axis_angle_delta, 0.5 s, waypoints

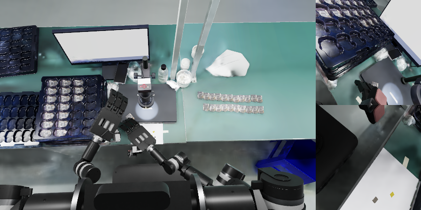R 322 96 44, -13 95 -28, 82 -5 -56, 117, tips -36 85 167, 68 209 226, 64 237 201, 63 256 169. L 425 166 262, 23 -68 -70, -96 -29 -4, 118, tips -31 -92 165, 54 -217 211, 51 -244 186, 49 -262 153. Camera 60 -48 1466, 34 -2 -94, -4 -100 1

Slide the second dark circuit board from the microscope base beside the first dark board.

right position: 2.1 -1.0 -0.1; rotation: -0.04 0.03 -1.00 5.4; thumb: 0.0 0.0 0.0; index: -0.1 0.0 0.0; middle: 0.0 0.0 0.0; ring: 0.0 0.0 0.0
left position: 0.0 0.0 0.0; rotation: -0.86 0.50 0.11 0.1; gripper: 11.7; thumb: 0.1 -0.1 -0.1
